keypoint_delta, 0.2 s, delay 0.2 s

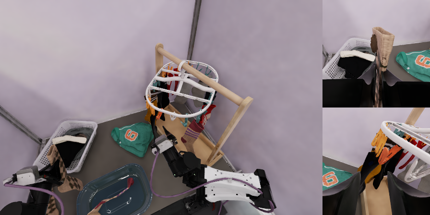R -8 539 355, -48 -26 84, 84 -40 35, 42. L -421 557 218, -21 -9 97, 98 0 21, 5. Camera 916, 0 73 68, 100 0 0

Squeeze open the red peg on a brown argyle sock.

R517478499516513517523499506 L468494468488516500499516500
